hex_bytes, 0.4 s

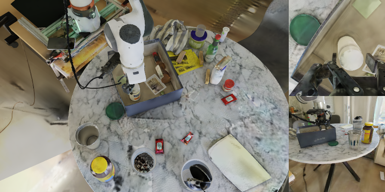R -44 891 499, 0 100 -1, 53 1 85, 63. Camera 985, 0 89 45, 100 0 0

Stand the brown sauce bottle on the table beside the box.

80F8E65496E982F907A67
